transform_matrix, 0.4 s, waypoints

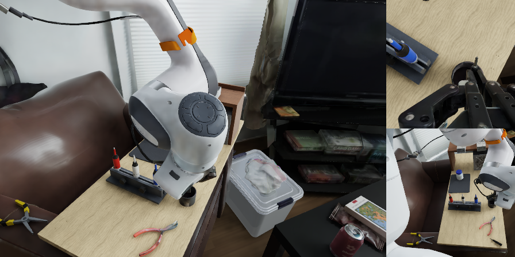R 455 -241 307, 44 21 -87, 46 -89 2, 8. Camera 45 -392 744, 81 29 -52, 36 -93 4
matrix: 0.768 0.461 0.444 0.455 0.409 -0.887 0.214 -0.241 0.493 0.017 -0.870 0.307; gripper: 0.008

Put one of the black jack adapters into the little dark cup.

matrix: 0.753 0.471 0.460 0.460 0.401 -0.882 0.245 -0.231 0.521 0.000 -0.853 0.308; gripper: 0.000
